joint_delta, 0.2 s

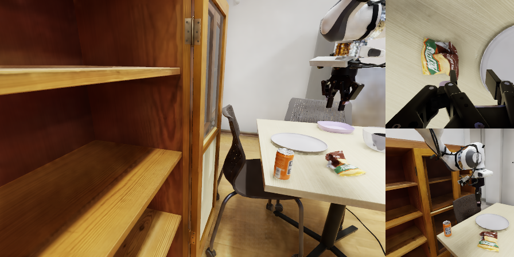R joints -23 23 -7 -101 1 126 62, 577 -326 246, 3 -3 -100, 100 -5 3, 43. Camera 94 407 385, 90 -31 -31, -32 -95 0

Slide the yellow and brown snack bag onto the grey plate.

R491556495584520453534501
